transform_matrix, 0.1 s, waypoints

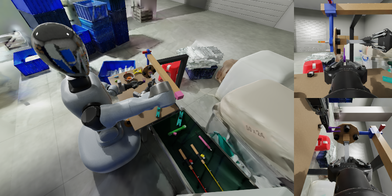R 522 80 618, 81 59 1, -1 0 100, 18. L 462 184 539, 99 -14 2, -14 -99 0, 10. Camera 75 -585 1304, 32 57 -76, 87 -49 0
right matrix: -0.590 -0.009 0.807 0.522 0.807 0.001 0.590 0.080 -0.006 1.000 0.007 0.618; gripper: 0.018
left matrix: -0.018 -0.144 0.989 0.462 0.005 -0.990 -0.144 0.184 1.000 0.002 0.019 0.539; gripper: 0.010

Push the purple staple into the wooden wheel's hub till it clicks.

right matrix: -0.599 -0.009 0.801 0.523 0.801 -0.004 0.599 0.080 -0.002 1.000 0.010 0.618; gripper: 0.000
left matrix: -0.023 -0.151 0.988 0.482 -0.008 -0.989 -0.151 0.181 1.000 -0.012 0.022 0.539; gripper: 0.000
